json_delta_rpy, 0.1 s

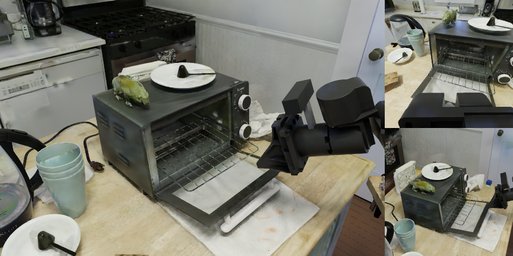R 435 -51 148, 83 -36 -42, -40 -92 1, 0. Camera 513 464 535, 11 -85 -51, -99 -12 0

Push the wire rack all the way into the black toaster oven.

{"arm": {"position": {"x": 8.5, "y": -5.1, "z": -6.2}, "rotation": {"roll": -0.4, "pitch": -1.2, "yaw": -2.0}}}
